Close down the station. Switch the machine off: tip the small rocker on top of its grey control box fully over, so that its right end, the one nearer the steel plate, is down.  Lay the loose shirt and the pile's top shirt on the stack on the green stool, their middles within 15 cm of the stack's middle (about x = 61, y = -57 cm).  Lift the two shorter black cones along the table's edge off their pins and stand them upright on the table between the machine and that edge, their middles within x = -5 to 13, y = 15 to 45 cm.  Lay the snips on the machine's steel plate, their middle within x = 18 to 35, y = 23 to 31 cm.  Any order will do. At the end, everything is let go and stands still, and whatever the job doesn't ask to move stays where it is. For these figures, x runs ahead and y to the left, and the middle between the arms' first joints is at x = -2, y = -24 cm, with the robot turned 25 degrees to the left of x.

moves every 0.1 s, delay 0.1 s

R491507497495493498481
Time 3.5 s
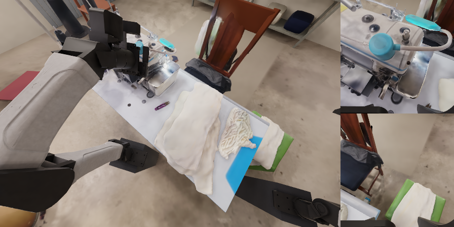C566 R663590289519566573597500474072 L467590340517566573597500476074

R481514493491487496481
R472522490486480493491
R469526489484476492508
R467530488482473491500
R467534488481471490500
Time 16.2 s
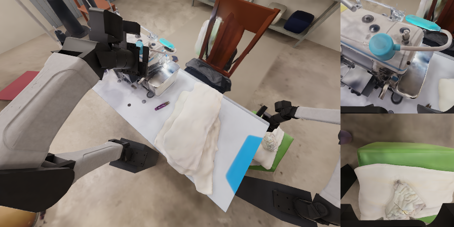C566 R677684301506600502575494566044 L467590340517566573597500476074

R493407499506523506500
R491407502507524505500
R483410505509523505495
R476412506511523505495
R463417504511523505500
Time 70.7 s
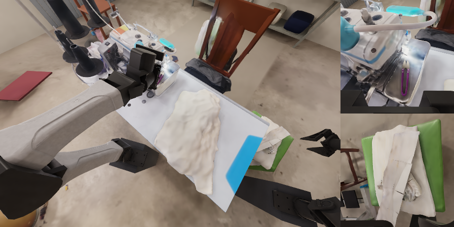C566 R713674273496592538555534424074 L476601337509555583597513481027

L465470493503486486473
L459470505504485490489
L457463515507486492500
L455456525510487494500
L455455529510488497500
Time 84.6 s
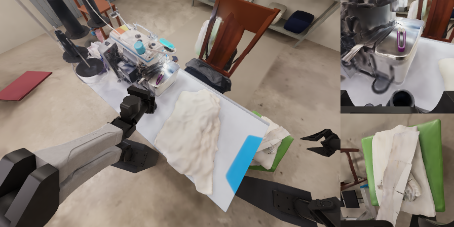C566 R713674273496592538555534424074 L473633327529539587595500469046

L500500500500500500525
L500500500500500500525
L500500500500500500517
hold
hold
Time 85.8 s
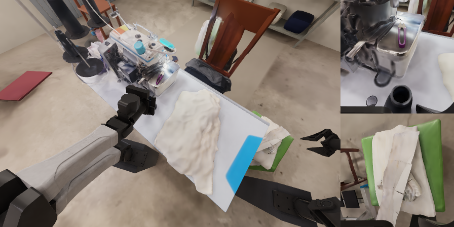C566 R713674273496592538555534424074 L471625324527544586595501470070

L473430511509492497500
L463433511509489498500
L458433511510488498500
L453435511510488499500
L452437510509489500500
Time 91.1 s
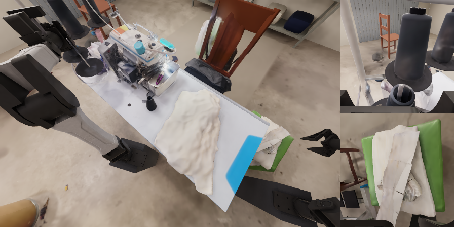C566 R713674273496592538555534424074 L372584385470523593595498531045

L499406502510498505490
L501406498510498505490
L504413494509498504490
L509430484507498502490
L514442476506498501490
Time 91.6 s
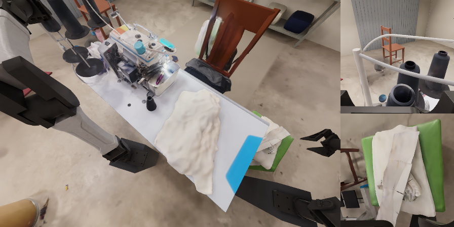C566 R713674273496592538555534424074 L373553384468515594595500532045

L523457461504498500490
L533455447506498501490
L543453433508499503490
L547458428508499503490
L548474435506500502490
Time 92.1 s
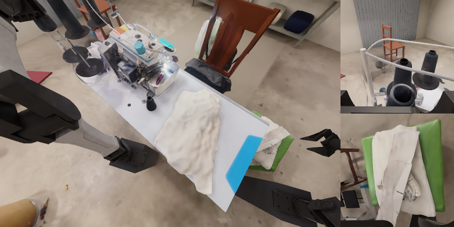C566 R713674273496592538555534424074 L384548367467517593594500533045

L547490443504501501490
L549506453502502500490
L551515460502503499490
L551521467502503500490
L549524472502503500490
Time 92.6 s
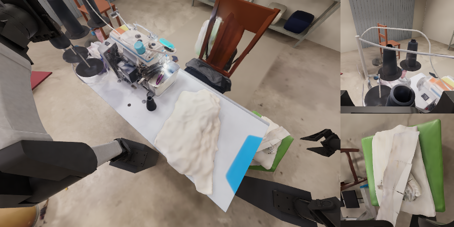C566 R713674273496592538555534424074 L405556349472519594596500528045

L543531478502502500490
L537537482
L529545487503498499490
L523550491503497498490
L515554494502496498490
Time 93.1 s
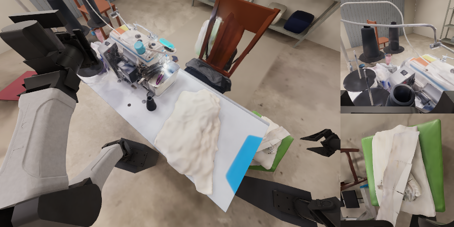C566 R713674273496592538555534424074 L423577345478519596598502522045

L511556496502496498490
L507557497502496498490
L505558498502496498490
L502561500501496498490
L499567500499497497490
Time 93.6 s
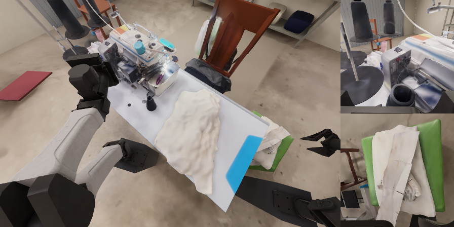C566 R713674273496592538555534424074 L427603346477516596597502523045

L498563499498498497490
L498557499498498497490
L498546499499498497490
L498540499500498497490
L499531498
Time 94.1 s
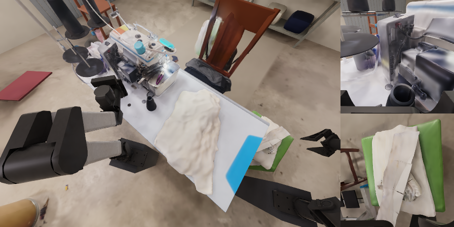C566 R713674273496592538555534424074 L427627346476517596597502524045

L499524498
L499512499
L499502500
L499497501
L499497500
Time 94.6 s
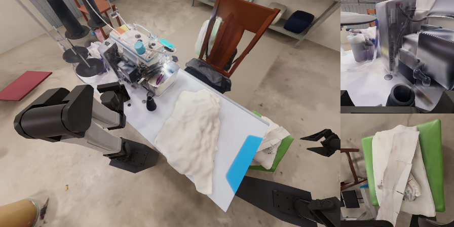C566 R713674273496592538555534424074 L427633346476518595597502525045

L499497500
L499497500
L499497501
L499497501
L499497501
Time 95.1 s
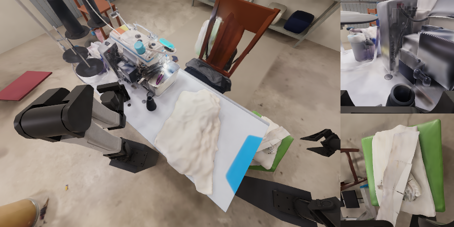C566 R713674273496592538555534424074 L427634346475518595597500525045

L499497501
L499497501
L499497501
L500497501
L500497501
L500497501
L500497501
L500497501
L500497501
L500497501
L500498501
hold
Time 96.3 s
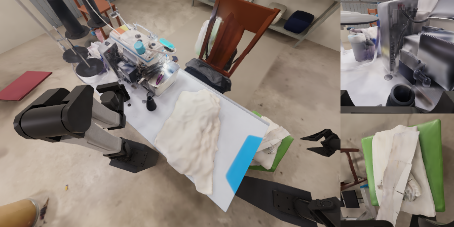C566 R713674273496592538555534424074 L427633346475518595597500525045

hold
hold
L499499500500500501529
L499499500500500501529
L500499500500500500521
hold
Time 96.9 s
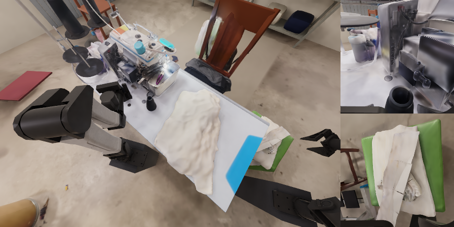C566 R713674273496592538555534424074 L427633346475517595597499525075

hold
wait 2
L501487497
L502473495
L502451495501501500500
L502441497501502500500
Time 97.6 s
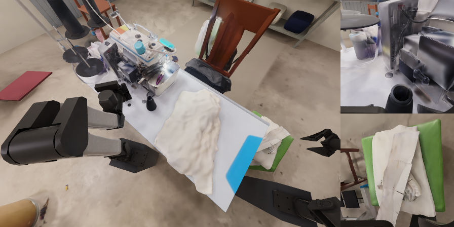C566 R713674273496592538555534424074 L427628343475524594597500526074

L505433496500503500500
L507429495499504499500
L508434495498505499500
L509441496497506498500
L507464499498505499500
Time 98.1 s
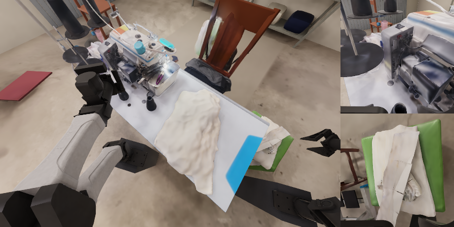C566 R713674273496592538555534424074 L429604338478533592597500524074

L504481503500504500500
L503496502
L502501502
L502500502
L502500502
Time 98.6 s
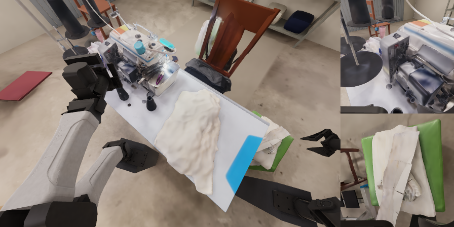C566 R713674273496592538555534424074 L430599338479532592598500522074

L501499502
L500499502
hold
L500502501
L500502500
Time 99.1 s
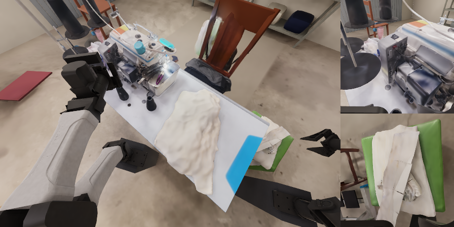C566 R713674273496592538555534424074 L430599339481532593598500520074

hold
hold
hold
hold
hold
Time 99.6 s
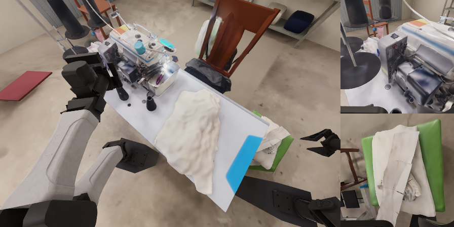C566 R713674273496592538555534424074 L430599339481533593598500520074

hold
hold
hold
hold
hold
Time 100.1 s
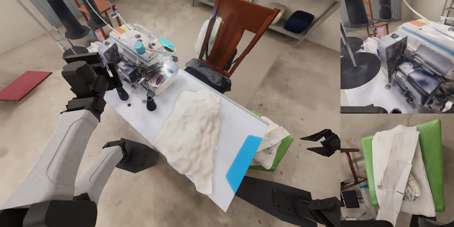C566 R713674273496592538555534424074 L430599339481533593598500520074

hold
hold
hold
hold
hold
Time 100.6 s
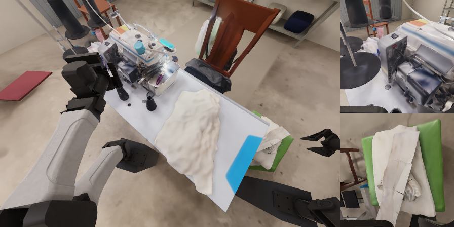C566 R713674273496592538555534424074 L430599339481533593598500520074

done
